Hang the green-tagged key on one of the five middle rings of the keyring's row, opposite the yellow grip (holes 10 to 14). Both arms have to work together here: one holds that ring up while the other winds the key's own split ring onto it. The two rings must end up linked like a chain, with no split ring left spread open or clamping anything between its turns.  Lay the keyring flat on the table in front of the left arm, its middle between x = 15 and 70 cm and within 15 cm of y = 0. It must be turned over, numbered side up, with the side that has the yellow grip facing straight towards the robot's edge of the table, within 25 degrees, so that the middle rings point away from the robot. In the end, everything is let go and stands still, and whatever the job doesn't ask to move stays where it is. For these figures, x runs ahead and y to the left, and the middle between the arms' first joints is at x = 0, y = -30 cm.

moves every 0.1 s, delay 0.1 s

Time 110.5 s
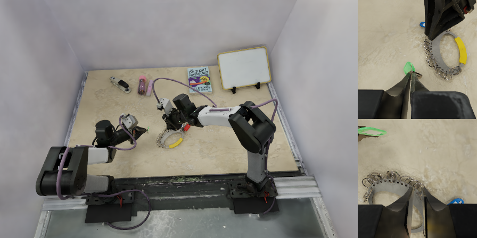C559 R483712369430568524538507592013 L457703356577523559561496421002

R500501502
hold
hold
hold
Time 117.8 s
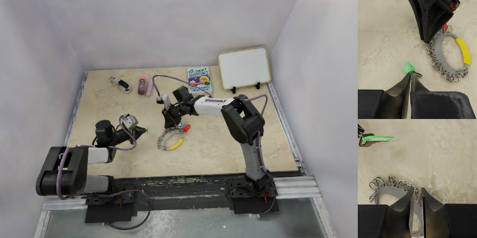C559 R480714369424565496526536589009 L457703356577523559561496421002

R507512490491496498500
R506512493494497498500
R506512496495497498500
R505512497496498498500
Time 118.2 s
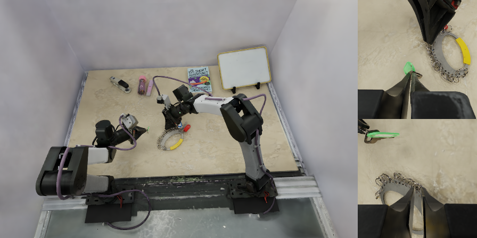C559 R480715367424565491524540588009 L457703356577523559561496421002

R505511499496498498500
R504507500498499498500
R503505499
hold
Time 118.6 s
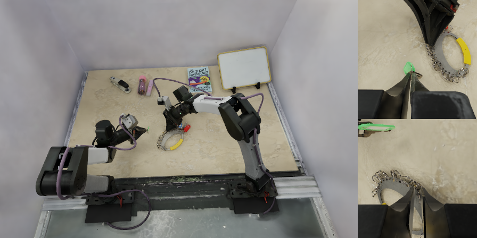C559 R482718367426566488524543587009 L457703356577523559561496421002

R499497501
R498497502
R498497502
R498497501
R499498501
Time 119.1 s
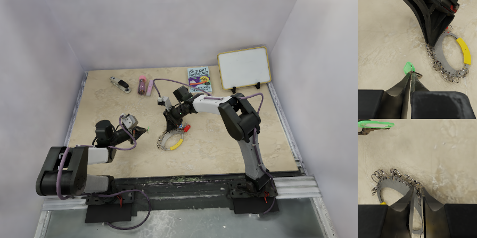C559 R482718367426566488524543587009 L457703356577523559561496421002

hold
R499498501
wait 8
R499499500500497502500
R499499500500493504500
R499499500500491505500
R500502498499489505500
R504509495497492502491
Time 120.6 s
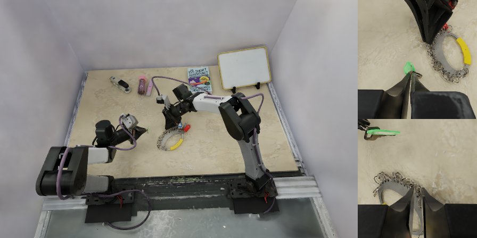C559 R479714369423562486517540590009 L457703356577523559561496421002

R506513492495494500491
R506513491495496499495
R505511492495497499500
R505510494495498499500
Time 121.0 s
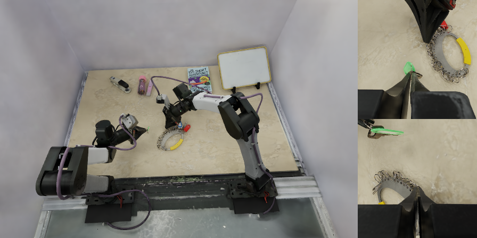C559 R479715368423562483513541590000 L457703356577523559561496421002

R505510494495499499500
R505510495496499499500
R504507496497500499500
R503505497
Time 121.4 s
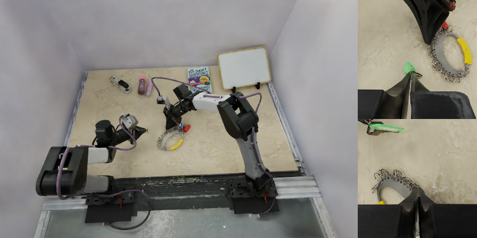C559 R480716368423560480511543589000 L457703356577523559561496421002

R503505497
R503505497
R502505497
R502505498
R502505498
R502504498
R502504498
R502504498
R502504498
R502504498
R502504498
R502504498
R502504498
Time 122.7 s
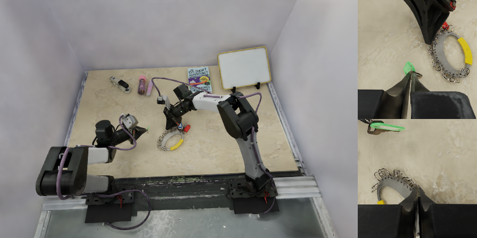C559 R480716367423560480511544589000 L457703356577523559561496421002

R502504498
R501503499
R501503499
R501503499
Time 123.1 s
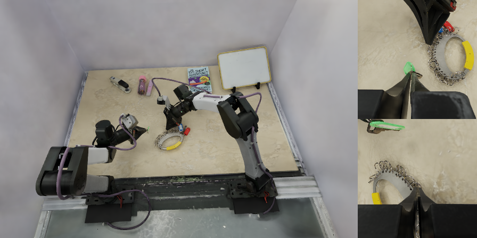C559 R480717367423561480511544589000 L457703356577523559561496421002

R501503499
R501503499
R501503500
R501503500
R501503499
R501503499
R501503500
R501500500
R501498500
R501496499
R501494500
R501494500
R501494501
R500494501
R500494501
R500494501
R500494501
R500493501
R500493501
R500492501
R500491501
R500490501
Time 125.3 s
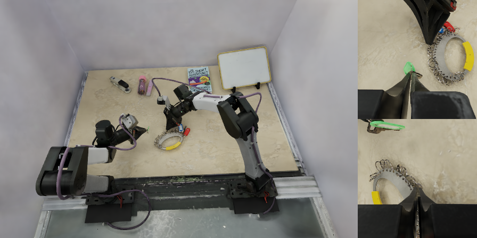C559 R480717367423561479511544589000 L457703356577523559561496421002

R500488501
R500487502
R500486502
R500486503
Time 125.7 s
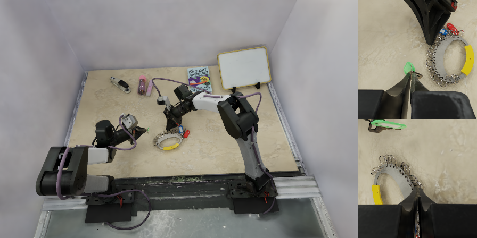C559 R480717366423560478511546588000 L457703356577523559561496421002

R499486503
R499486504
R499486505503500499500
R499486505503501499500
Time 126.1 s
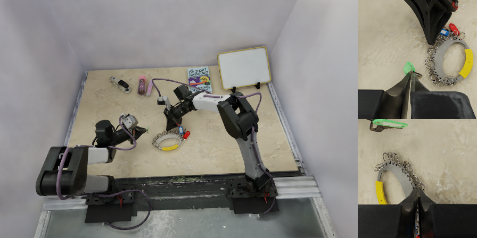C559 R481717366424560478511547588000 L457703356577523559561496421002

R499487506504501500500
R498487507504500501500
R497487507505500502500
R496487507505500502500
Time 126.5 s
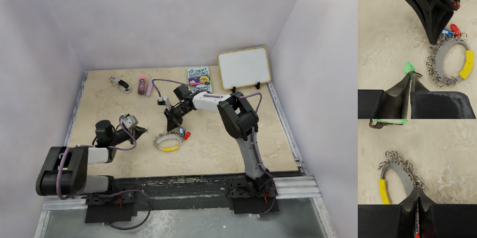C559 R482717365426563477514548587000 L457703356577523559561496421002

R495488507505500503500
R495488506504499504500
R494488505503499505500
R494488504503498505500
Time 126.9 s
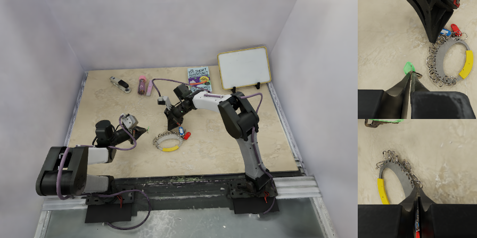C559 R482716366426564479515546588000 L457703356577523559561496421002

R494490503502498504500
R494492502502499504500
R496496500500499503500
R498498498
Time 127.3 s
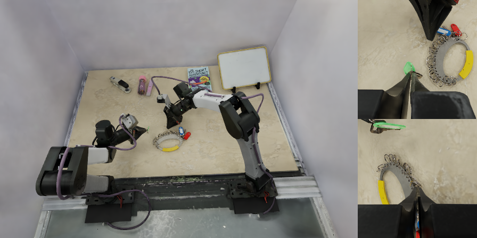C559 R481713368425563481513543589000 L457703356577523559561496421002

R499501497
R499502497
R500502497
R501503498
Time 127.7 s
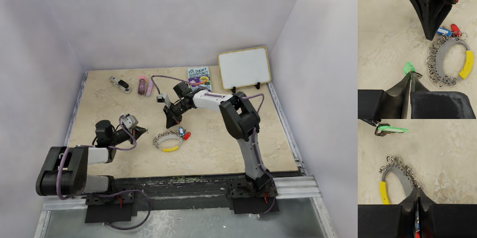C559 R480713367424562480512544589000 L457703356577523559561496421002

R501503498
R501503498
R501504498
R502503499
R503503496502507498518
R503502493505514496518
R504501491508521494516
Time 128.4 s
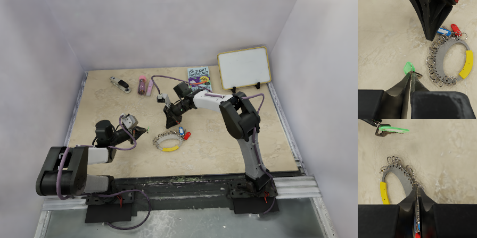C559 R482715365424562481515545588017 L457703356577523559561496421002

R500494497513525494500
R497491504515528495500
R498493507516530494500
R500496510515531494500
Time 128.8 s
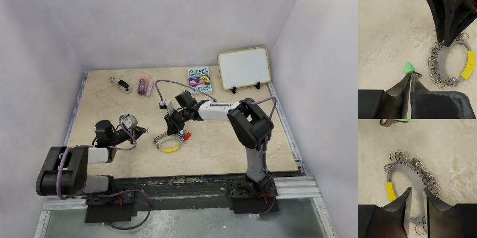C559 R484712359426567502533535588018 L457703356577523559561496421002

R502498511514531494500
R503498513512525495500
R503499515512526495500
R504500517513528495500
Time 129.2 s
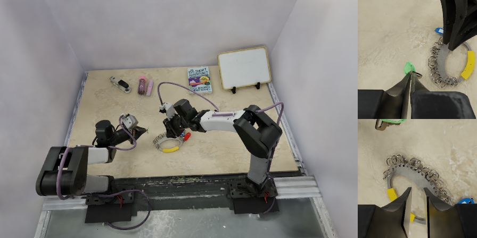C559 R485711357431569522551525582018 L457703356577523559561496421002

R505501514514530494500
R505501511515531494500
R506498514515533495500
R507497516516534495500
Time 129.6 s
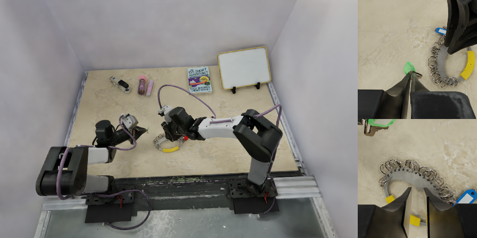C559 R485713355442570541568514572018 L457703356577523559561496421002

R509496516516535495500
R511497516517535495500
R511499516514528496500
R511500517510521497500
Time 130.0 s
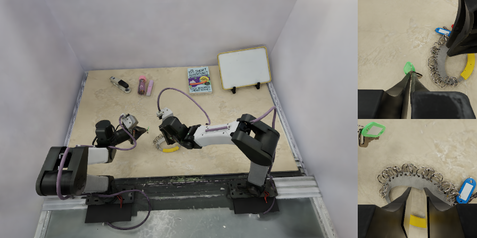C559 R485711353456566561583504556018 L457703356577523559561496421002

R511502517507516497500
R509503515506512497500
R507503513505510497500
R506503513505508497500
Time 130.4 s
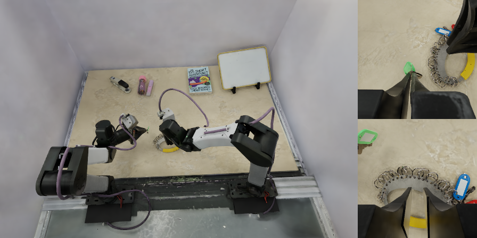C559 R487711355461564566587502550018 L457703356577523559561496421002

R505502511504507497500
R503498509504505499500
R501495507503504500500
R501496504
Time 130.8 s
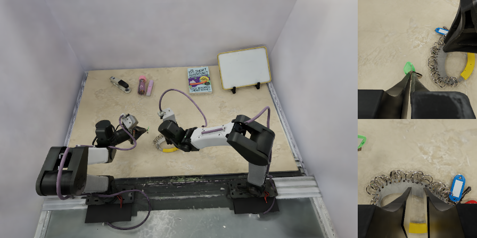C559 R488712357466563570589499545018 L457703356577523559561496421002

R500498502
hold
hold
hold
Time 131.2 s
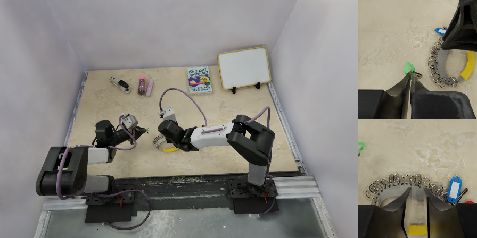C559 R488711357467562571590498544018 L457703356577523559561496421002

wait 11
R500501501496492501490
R500501502493485501490
R500500503490478502494
R501498504489475502500
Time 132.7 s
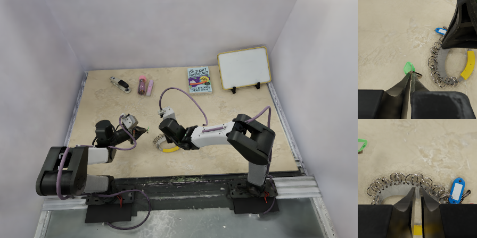C559 R488712359461566564587502550006 L457703356577523559561496421002

R499495501489472503500
R496492497489470503500
R494490496489468504500
R492487497489468504500
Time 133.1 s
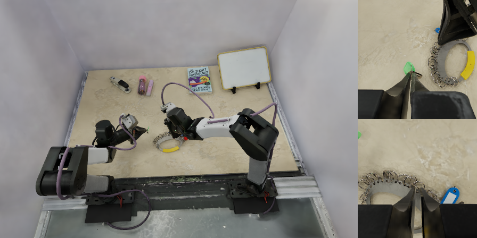C559 R489714362448572546574511566006 L457703356577523559561496421002

R494491496488468504500
R497497493487468502500
R500503490486468501500
R502504488485467501500
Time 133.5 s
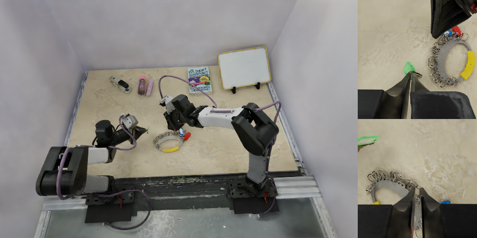C559 R486711367436573525556521581006 L457703356577523559561496421002

R501503486485467502500
R501503484484468503500
R502505481484468503500
R504506478483468503500
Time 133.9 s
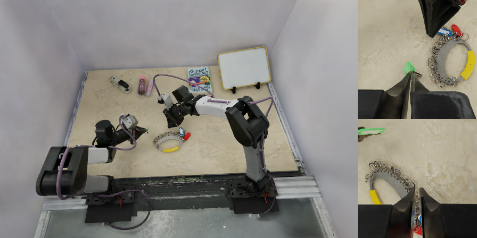C559 R484713369432573500534531589006 L457703356577523559561496421002

R505506477483468503500
R506504477482469503500
R507501477485476503500
R508497476488484503500
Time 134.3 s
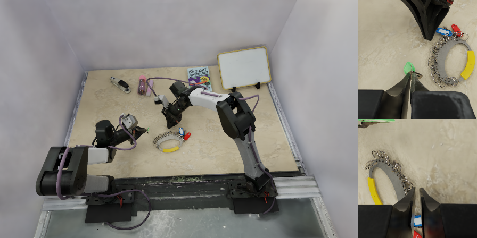C559 R482717370435572476510540591006 L457703356577523559561496421002

R509494475490490502500
R506492481493494503500
R504492485494496503500
R502492488495497503500
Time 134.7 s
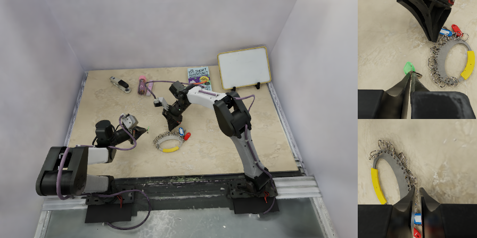C559 R483717366437571469505544590006 L457703356577523559561496421002

R502492489495498502500
R502494492496498501500
R502495496
R501496499
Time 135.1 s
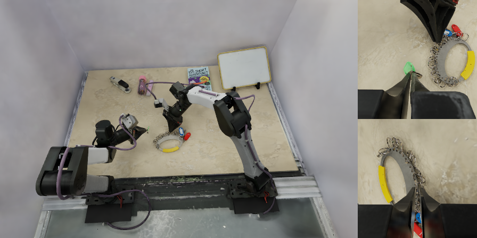C559 R484716363436568464502548588006 L457703356577523559561496421002

R499496502
R498497503
R498497503
R498497503
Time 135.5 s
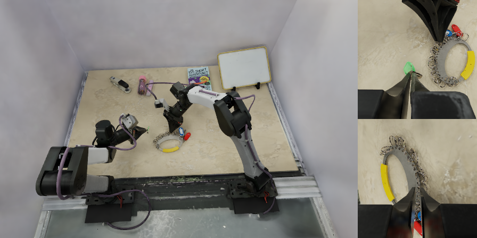C559 R484716363436568463502549587006 L457703356577523559561496421002

R498498503
R498498502
R499499502
hold
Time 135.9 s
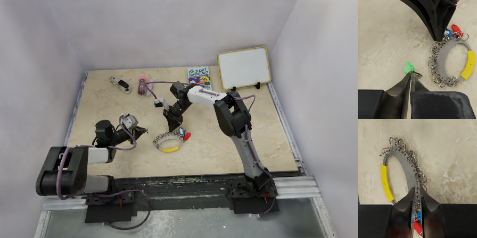C559 R484716364436568464501548588006 L457703356577523559561496421002

hold
R500502499
R500504498
R500505497
R501507496
R501508496
R501509495
R502509495
R502508495
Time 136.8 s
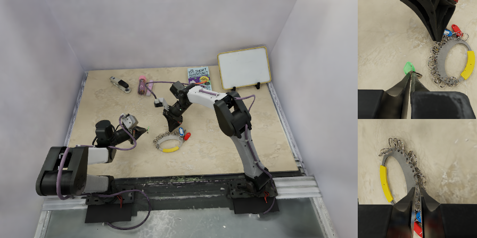C559 R484716364436568464501548588006 L457703356577523559561496421002

R502507496
R502506496
R502506496
R502506496
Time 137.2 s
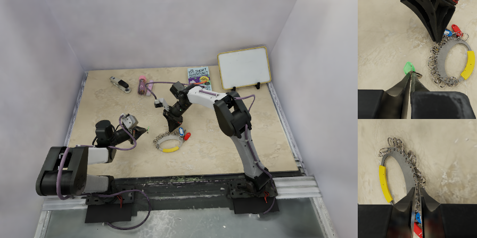C559 R484717364436568464501547588006 L457703356577523559561496421002

R502504496
R500502498
hold
R499498501
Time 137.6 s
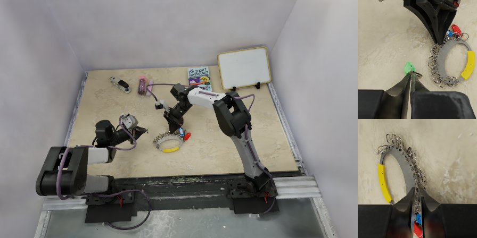C559 R484718363436568464502548587006 L457703356577523559561496421002

R499498500
R500498500
hold
hold
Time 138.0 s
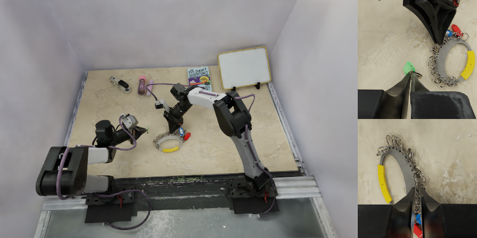C559 R484718363436568464502548588006 L457703356577523559561496421002

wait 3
R500502499
R499502498
R499502498
R499502499
hold
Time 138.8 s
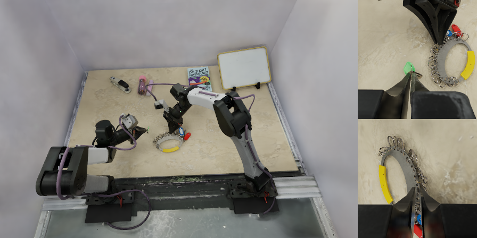C559 R484718362436568464502548588006 L457703356577523559561496421002

hold
hold
hold
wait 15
R501501500500500500495
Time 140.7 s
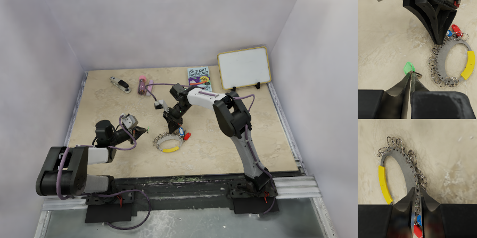C559 R484718362436568464502548588006 L457703356577523559561496421002

R501501500500501500495
hold
hold
hold
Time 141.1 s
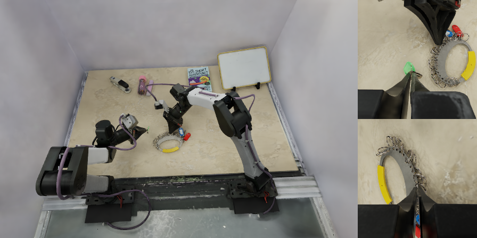C559 R484718362436568465502548588002 L457703356577523559561496421002

hold
R500500500500500500505
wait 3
R501498500
R500495500
R500494500503503501500
R500493499506506501500
R499491500509509501500
